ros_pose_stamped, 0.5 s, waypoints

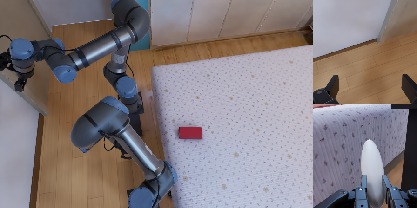R -2 -37 -86, 65 -71 -27, -75 -66 -8, 24. L -480 314 365, -44 17 -88, 33 94 2, 88. Camera 58 -365 1228, 8 46 -88, 99 -17 0
right_pose: {position: {x: -0.0015, y: -0.0367, z: -0.0856}, orientation: {x: 0.715, y: -0.351, z: 0.564, w: 0.218}}
right_gripper: {position: 0.0238}
left_pose: {position: {x: -0.4801, y: 0.3139, z: 0.3654}, orientation: {x: -0.158, y: -0.957, z: -0.050, w: 0.239}}
left_gripper: {position: 0.0875}

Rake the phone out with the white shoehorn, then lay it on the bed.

right_pose: {position: {x: 0.0866, y: -0.1268, z: 0.0704}, orientation: {x: 0.671, y: -0.331, z: 0.619, w: 0.238}}
right_gripper: {position: 0.0003}
left_pose: {position: {x: -0.4798, y: 0.3141, z: 0.3651}, orientation: {x: -0.158, y: -0.957, z: -0.050, w: 0.239}}
left_gripper: {position: 0.0876}
